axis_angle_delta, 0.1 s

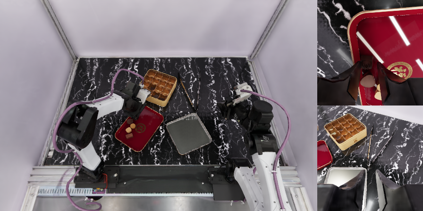R 248 -238 247, 88 41 -25, 43 -90 0, 22. L 304 152 28, 32 -22 -92, -58 -81 0, 30. Camera -186 22 938, 52 0 -86, 1 -100 0

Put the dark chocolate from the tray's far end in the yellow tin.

right position: 0.0 0.0 0.0; rotation: 0.08 -0.32 0.94 0.1; gripper: 2.2
left position: -0.1 0.1 -0.4; rotation: 0.31 0.76 0.57 0.9; gripper: 3.0
